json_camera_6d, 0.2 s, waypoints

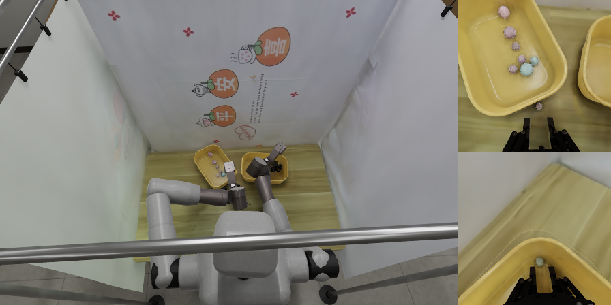R 269 65 1429, 55 -2 84, 65 64 -41, 18. L 5 174 1328, -9 -6 99, 98 -17 8, 24. Camera 1295, -2 -53 -85
{"right": {"position": [0.269, 0.065, 1.429], "rotation": [0.529, -0.765, -0.367, 0.649, 0.643, -0.406], "gripper": 0.018}, "left": {"position": [0.005, 0.174, 1.328], "rotation": [-0.160, -0.984, -0.076, 0.983, -0.167, 0.083], "gripper": 0.024}}

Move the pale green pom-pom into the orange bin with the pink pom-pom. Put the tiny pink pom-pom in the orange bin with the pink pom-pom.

{"right": {"position": [0.268, 0.065, 1.430], "rotation": [0.531, -0.764, -0.367, 0.647, 0.645, -0.407], "gripper": 0.018}, "left": {"position": [0.006, 0.181, 1.345], "rotation": [-0.156, -0.985, -0.080, 0.984, -0.162, 0.076], "gripper": 0.024}}
